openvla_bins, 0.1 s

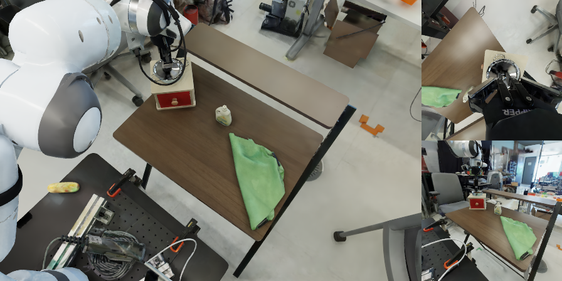R -149 -252 971, -4 47 88, -27 -85 45, 17. Camera 915, 0 -46 -89

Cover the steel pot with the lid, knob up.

128 128 128 129 129 128 0
